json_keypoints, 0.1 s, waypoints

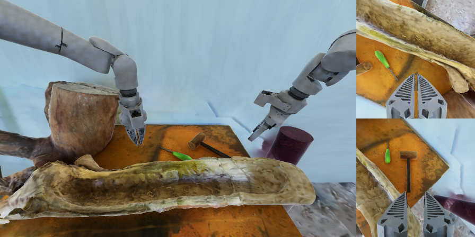R 380 -343 206, 30 17 -94, 74 -66 12, 59. L 348 200 185, 7 2 -100, -47 88 -1, 6. Base. Camera -117 24 581, 87 -1 -50, -1 -100 1
{"right": {"points": [343.6, -363.2, 318.6, 350.9, -316.9, 201.2, 409.4, -369.5, 210.9]}, "left": {"points": [339.2, 197.7, 304.3, 341.7, 211.9, 184.4, 353.9, 188.7, 184.8]}, "base": [0.0, 0.0, 0.000]}

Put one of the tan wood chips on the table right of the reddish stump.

{"right": {"points": [344.9, -364.2, 317.9, 351.8, -316.7, 201.0, 410.6, -369.4, 210.0]}, "left": {"points": [346.6, 205.1, 296.0, 351.4, 219.6, 176.4, 362.4, 198.6, 176.6]}, "base": [-0.4, 0.0, -0.001]}
